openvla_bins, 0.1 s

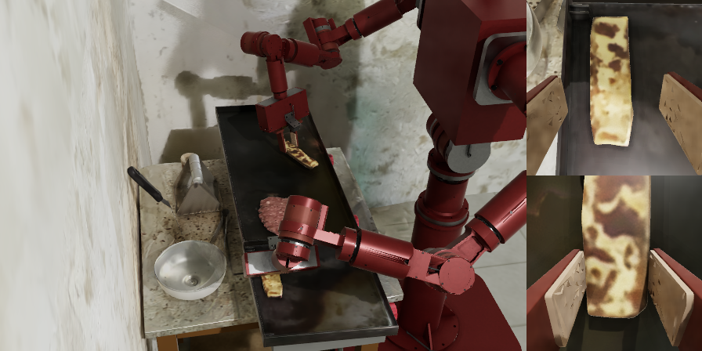R 70 -85 1803, 17 88 44, -78 39 -49, 35. L 23 191 1375, -10 22 97, 99 -10 12, 53. Camera 1143, 0 -79 -61

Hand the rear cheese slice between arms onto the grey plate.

127 125 124 128 128 128 104 128 128 128 128 128 128 181
